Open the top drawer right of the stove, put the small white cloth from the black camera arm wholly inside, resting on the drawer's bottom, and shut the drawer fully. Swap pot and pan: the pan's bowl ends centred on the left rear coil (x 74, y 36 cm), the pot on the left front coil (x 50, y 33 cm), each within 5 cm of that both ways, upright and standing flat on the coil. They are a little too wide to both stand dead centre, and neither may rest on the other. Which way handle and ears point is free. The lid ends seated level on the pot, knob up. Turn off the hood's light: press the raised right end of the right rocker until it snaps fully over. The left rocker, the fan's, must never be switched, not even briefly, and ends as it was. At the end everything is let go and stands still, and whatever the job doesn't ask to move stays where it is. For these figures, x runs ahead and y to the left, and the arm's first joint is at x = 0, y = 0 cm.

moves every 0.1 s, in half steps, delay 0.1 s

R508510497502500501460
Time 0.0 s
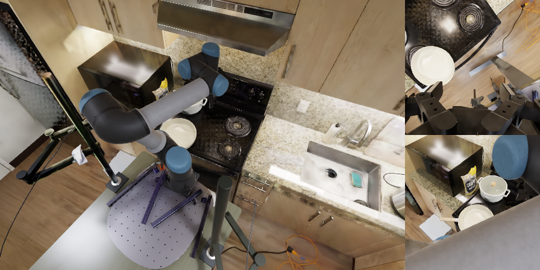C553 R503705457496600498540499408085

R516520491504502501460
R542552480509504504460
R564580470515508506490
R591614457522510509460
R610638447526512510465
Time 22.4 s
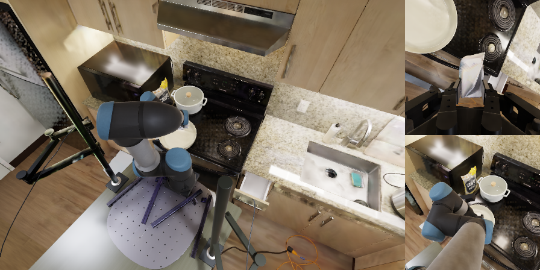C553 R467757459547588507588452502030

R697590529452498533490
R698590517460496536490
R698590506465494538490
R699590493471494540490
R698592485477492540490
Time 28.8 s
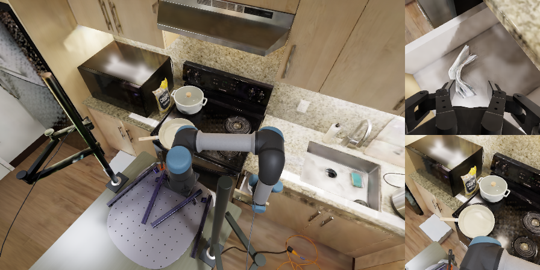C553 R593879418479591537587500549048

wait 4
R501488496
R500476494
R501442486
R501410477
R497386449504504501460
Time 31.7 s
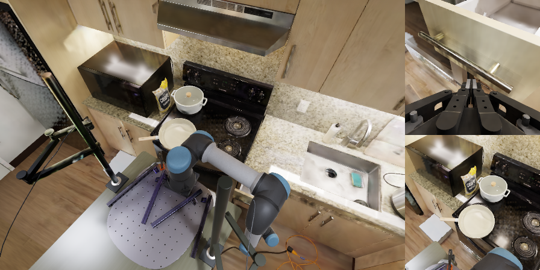C553 R585887379485562577598500519001

hold
hold
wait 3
R504498506
R509498514
R520498536
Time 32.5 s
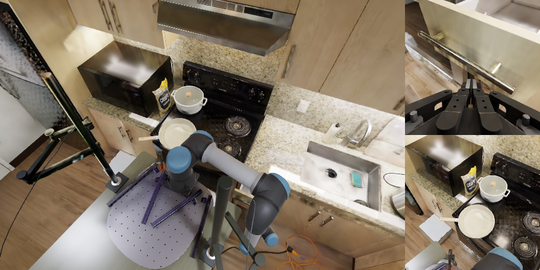C553 R585887380485561578598500519001

R531498558
R547498588
R558500614
R568500637
R573500650
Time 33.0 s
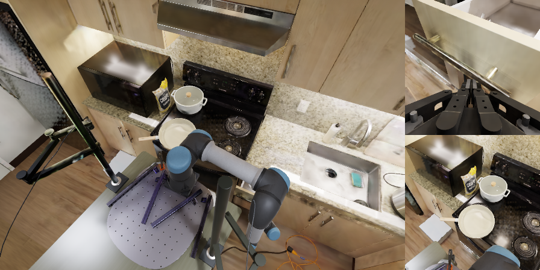C553 R589887390485562577598500519001

R577500658
R579498663
R574498655
R569498644
R556498617
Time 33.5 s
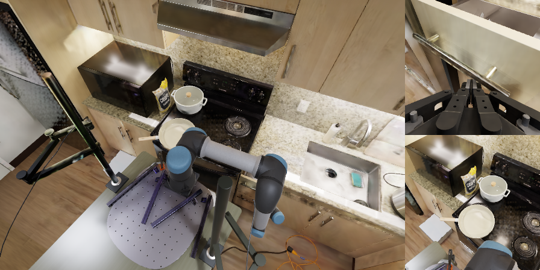C553 R601887412485562577598500519001

R544498595
R533498569
R523500550
R515500532
R510500519
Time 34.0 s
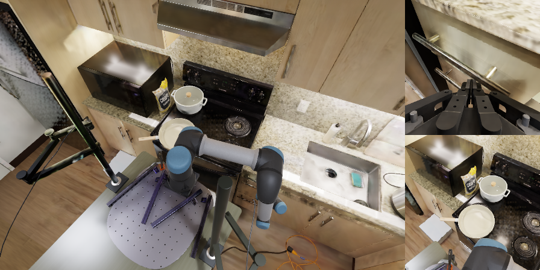C553 R607887425485562577598500519001

R504500510
R502500505
R501500503
hold
hold
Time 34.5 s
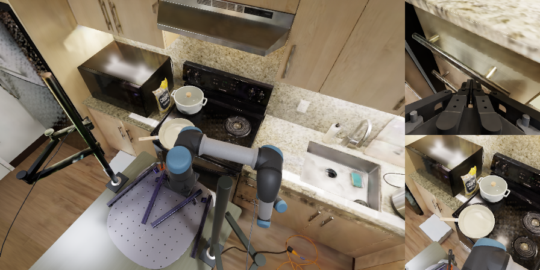C553 R608887427485562577598500519001

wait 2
R494496487
R491492475
R475466460487496512499
R464438445474492522499
R454398449453488537499
R444366456435486549499
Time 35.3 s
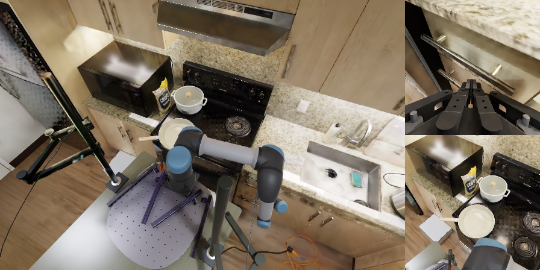C553 R605884424482564575598505520001

R441334485423486553499
R437314511415486552499
R438308548413488540537
R436308578414490532537
R433320609421492520537
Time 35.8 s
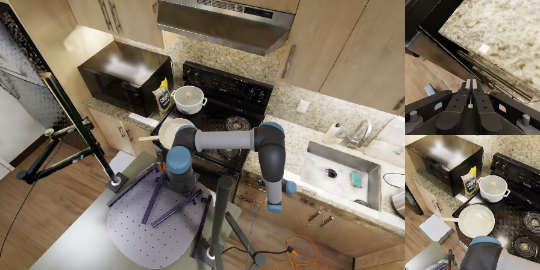C553 R596862423458579545591537519001

R429330629424494513537
R419348644431496505523
R410362654436496498510
R397380659440496493500
R387392664444498488500
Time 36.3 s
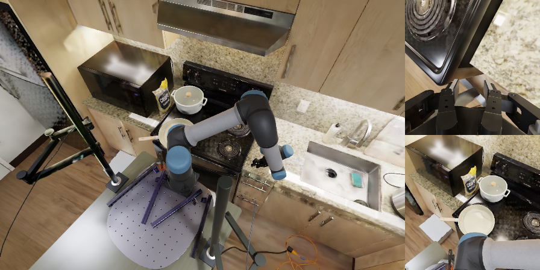C553 R585838443451587511587548505038

R374408663450498486500
R364420661453498483500
R353432657458498481500
R346440654461500478500
R337446648465500475500
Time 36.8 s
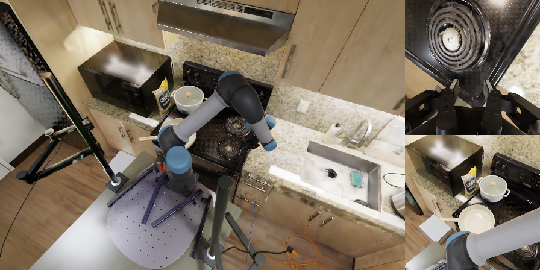C553 R567825467457590487590542494038

R332450644467500474500
R321456631477504471500
R311458616484506470500
R302462602494510467500
R296464589501512466500
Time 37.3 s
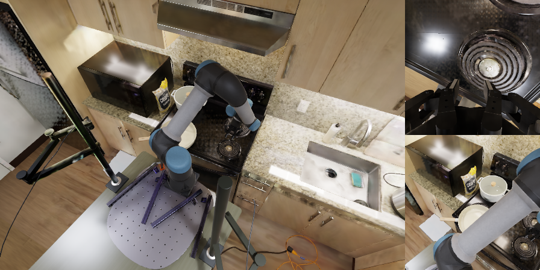C553 R541819489469592474595529488038

R291466580507512466500
R288466577509514467500
R287466574512514466500
R285466573512514466500
R284472571512514466500
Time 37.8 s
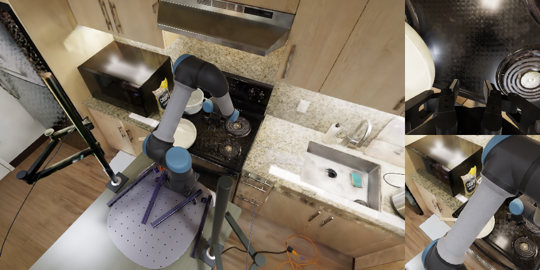C553 R510814502484596478598512482038

R284476566512514466500
R283484562512516466500
R282490559512516466500
R281498552512516466500
R280506550512516466500
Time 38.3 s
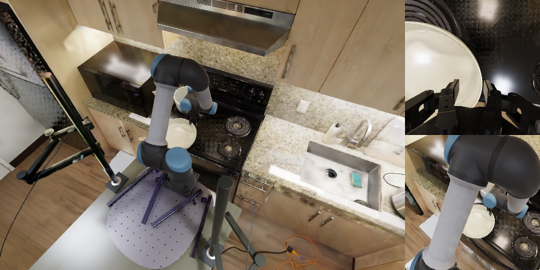C553 R477812512500599484597496475038

R278518543512514466500
R278526538512514464500
R278536532512514464500
R280544526512514464500
R294548519511514468500
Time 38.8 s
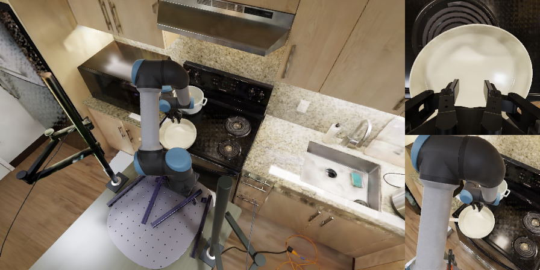C553 R444814519516598489592481467038

R309550514510514470500
R348542508508510475500
R384534505506508481500
R426524503505506487500
R456514502503504493500
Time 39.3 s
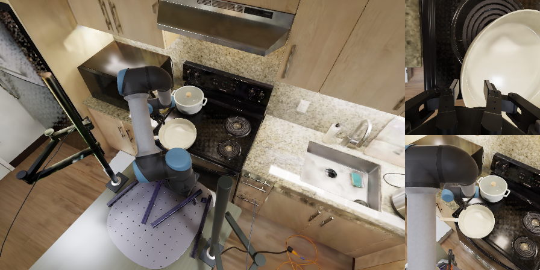C553 R418821521529595492587470460038

R478508500
R491504501
hold
hold
hold
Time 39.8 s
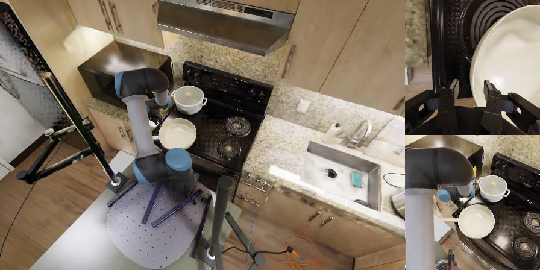C553 R414823521531595493586468459038

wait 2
R504510500
R505522498501500496500
R512546496
R519566497503500493500
R523578496502500494500
R526582495
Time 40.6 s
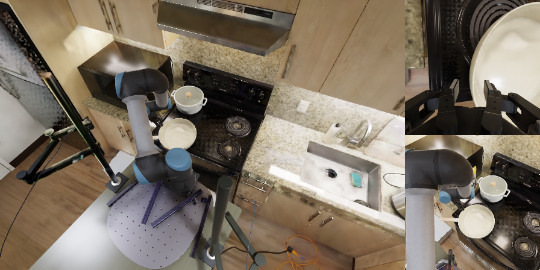C553 R415827520533594493585467459038

R525574497
R523564496
R518544499
R513528501
R508516501500498500462
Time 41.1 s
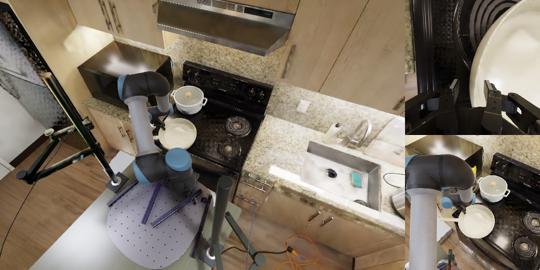C553 R418837520535593493584466458038

R504508501500498500462
R504504501500498500462
hold
R501500503500500500476
R501500503500500500489
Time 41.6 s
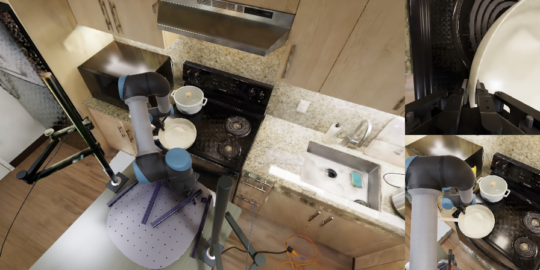C553 R419839520535593493584465459010

R502498501500500500490
R500498500500500500490
R500498500500500500490
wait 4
R498488499495500502490
R499476497490500503490
R499464497486500503490
R496454499483500504490
R497460501486500503490
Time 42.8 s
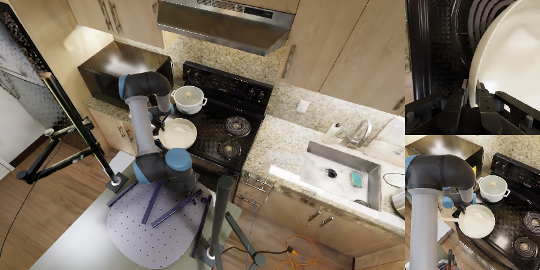C553 R419838519534593490585464460010

R497470503490500503490
R498480506
R498486506
R498490506
R498490506
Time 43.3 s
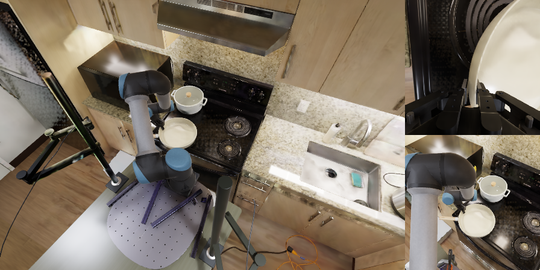C553 R419834518533593485585463462010

R498492506
R498494506
R499496504
hold
hold
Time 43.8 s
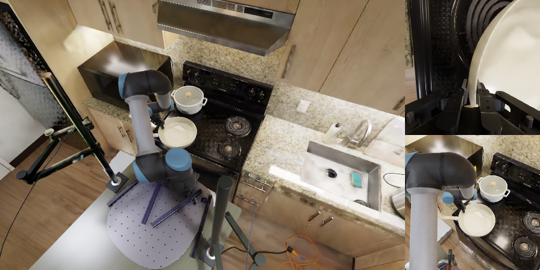C553 R419833519533593485585464462010

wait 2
R510502497
R517502494500496500490
R545498490500492500490
R569496484500486500490
R604492477500478500490
R635488470500472500490
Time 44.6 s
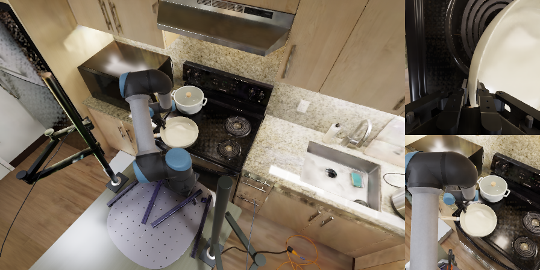C553 R423833519533593486586464464010

R660486467500466500490
R679486466498462499490
R689486468499458497490
R697488471499456497490
R699490476501456498490
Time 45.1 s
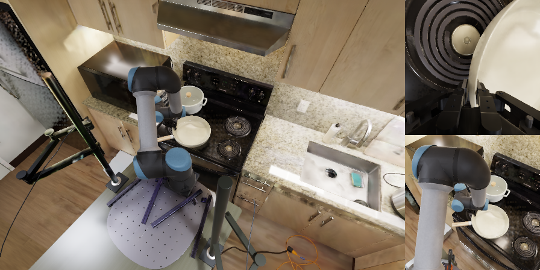C553 R446831515535593492591464480010

R699490481501456498490
R702492486500456500490
R701494492500454500490
R702498497500454500490
R700502501498454499490
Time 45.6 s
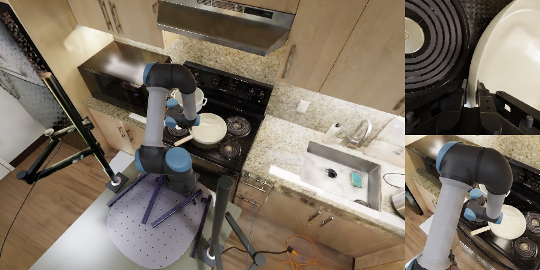C553 R476829513536593501593464502010

R701506503498454499490
R700508507499454497490
R699508509499454497490
R698510511500454500490
R696510512500454500490
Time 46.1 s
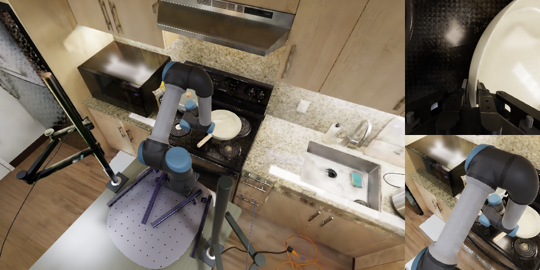C553 R506829515535593509590464524010

R691510512500456500490
R666522511500462500490
R641534507501466498490
R606546504501474498490
R579554502500480500490
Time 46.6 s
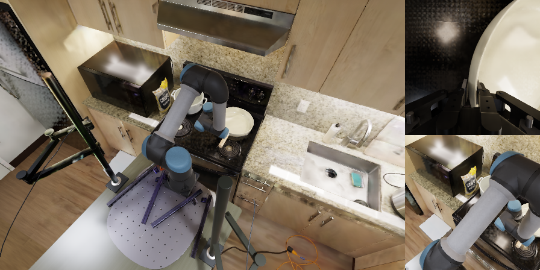C553 R532831517532593516583464543010

R549552500500488500490
R529548499500492500490
R515536500
R507524499
R503516499
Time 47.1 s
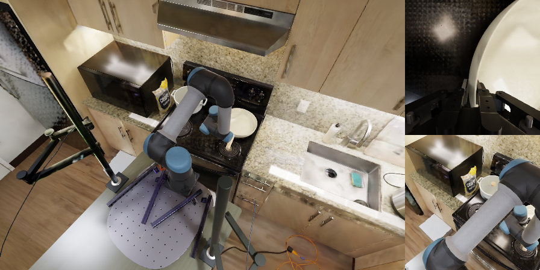C553 R540837517531593518580464548010

R499512497
R499510497
R497508497
R497508497
R499506497
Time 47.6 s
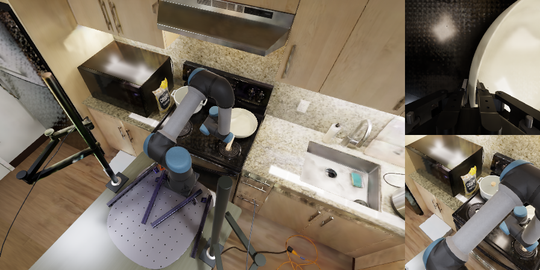C553 R540839517531593519579464549010

R499504497
hold
hold
hold
R498502499500500500524
R498502499500500500524
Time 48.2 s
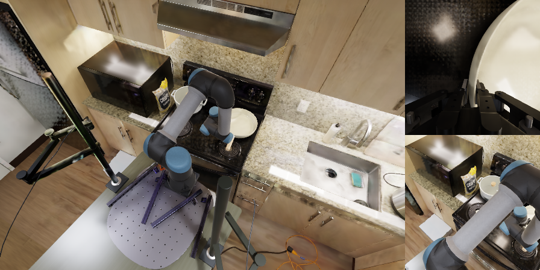C553 R540839517531593519579463549010

R498502499499500502524
R499502497499500502524
R499500497499500502515
R499500497
hold
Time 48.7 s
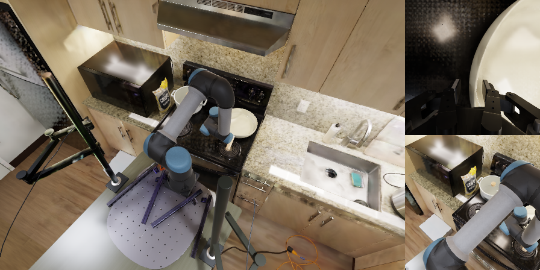C553 R540839517531593519580464549034

hold
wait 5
R496486499
R493474497
R482444491
R472418484
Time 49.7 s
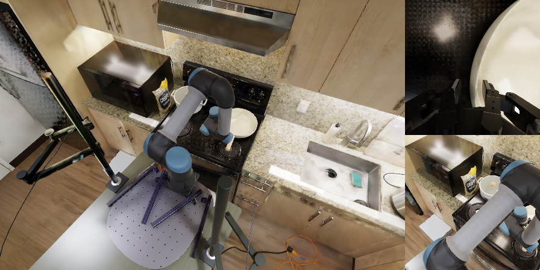C553 R540838517531593519580464549034

R457392506499512504486
R443376529499522508486
R432374574498538516486
R422378613498552521490
R415392647498564527500
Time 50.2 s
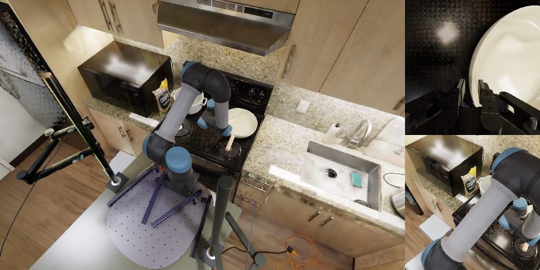C553 R534823519529594516584467543020

R412404672497572529500
R406428686496576531500
R404448696496578531500
R400474701496578533500
R398494705496578533500
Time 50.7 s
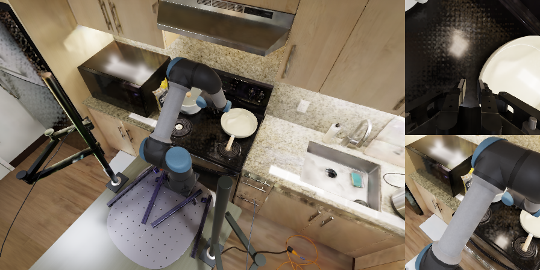C553 R521810545518598506598481510020

R404508692496572531500
R409516679497566529500
R426518641497554523500
R442518608497542518500
R459514570497528512500
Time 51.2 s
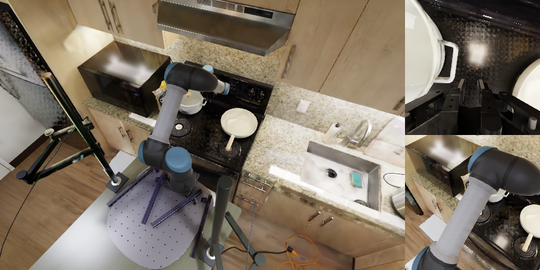C553 R508810572504600501597496475020

R473512541497516507500
R483510521499508504500
R490510509
R494510504
R495510502
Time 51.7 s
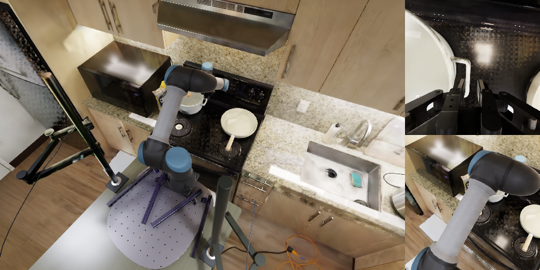C553 R505810579500600500594500467020

R496510500
R496508499
R498504499
hold
hold
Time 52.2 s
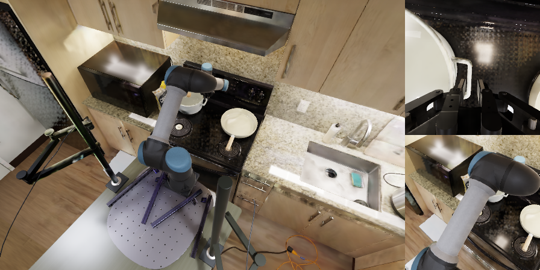C553 R504811579500600500594500466020

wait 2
R500506500502500505500
R498514499506502513500
R497528497508502523500
R496540494511502530500
R496548494509502525500
R499552493507500520500
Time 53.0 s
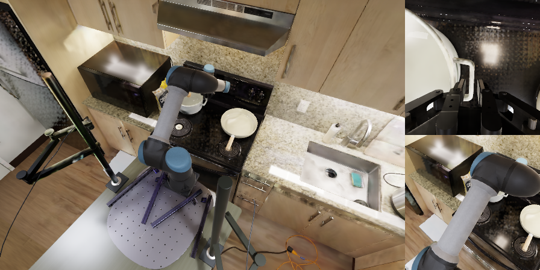C553 R503814579492600503593508465020

R500550494504500512500
R502546494501500507500
R501536496
R501524496
R503514499
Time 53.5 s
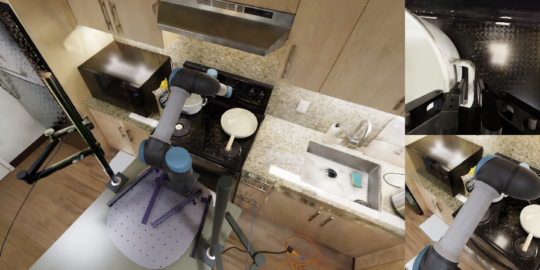C553 R503821579486599505592515465020

R503508499
R503504499500500500480
R503502499500500500480
R503500499500500500480
hold
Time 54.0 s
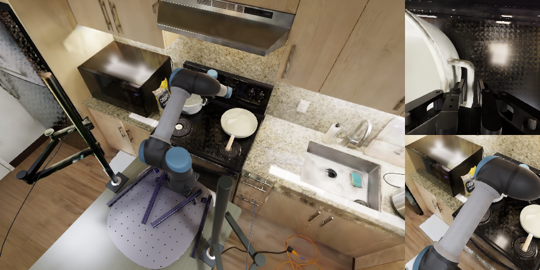C553 R503822579485599505592516465014

R503500499500500500491
R503500499500500500490
R503500499500500500490
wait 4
R503492499500500496490
R503484499497500492490
R503484499497500492490
R501486498498500495490
R499486502
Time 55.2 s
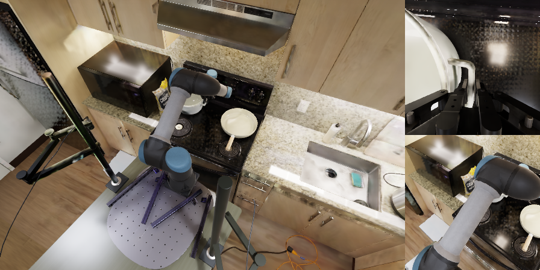C553 R503822578487599504593514465010

R499486504
R499486504
R499486504
R499486504
R499488504
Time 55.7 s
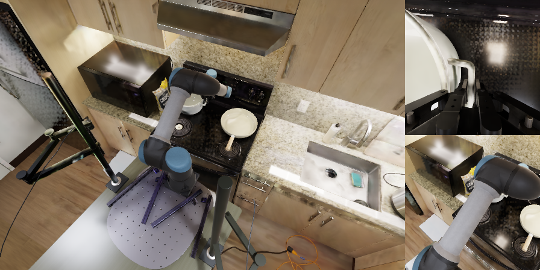C553 R503821578488599504593513465010

R499492504
R499496502
hold
hold
hold
